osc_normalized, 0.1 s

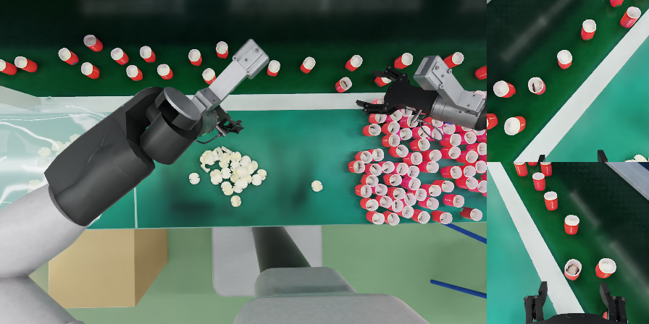R 445 -187 74, 39 64 -66, 86 -51 0, 70. L 393 149 96, 23 -23 -94, -72 -69 -1, 70. Camera 281 117 731, 0 -1 -100, -1 -100 1

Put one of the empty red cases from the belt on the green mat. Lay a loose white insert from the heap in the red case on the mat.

[-0.001, 0.003, 0.000, 0.000, 0.000, 0.000, -1.00, -0.146, 0.091, -0.048, 0.093, 0.039, -0.236, -1.00]
